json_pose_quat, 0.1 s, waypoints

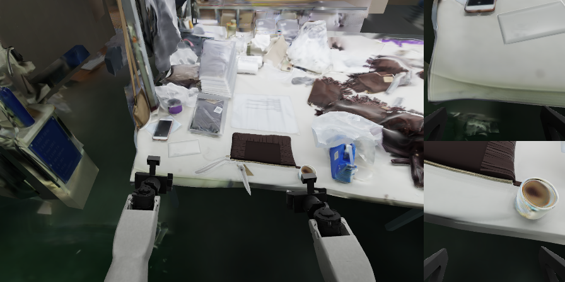R 540 -270 79, 80 -4 -60, 4 -99 12, 89. L 604 284 87, 79 7 -61, 0 -99 -12, 89. Base. Camera 158 62 804, 66 1 -75, 0 -100 0
{"right": {"position": [0.540, -0.270, 0.079], "rotation": [0.045, 0.894, 0.046, 0.444], "gripper": 0.089}, "left": {"position": [0.604, 0.284, 0.087], "rotation": [0.053, -0.896, 0.028, -0.440], "gripper": 0.089}, "base": [0.000, 0.000, 0.000]}

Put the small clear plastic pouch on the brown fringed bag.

{"right": {"position": [0.537, -0.270, 0.078], "rotation": [0.048, 0.895, 0.042, 0.441]}, "left": {"position": [0.604, 0.285, 0.087]}, "base": [0.004, 0.000, 0.000]}
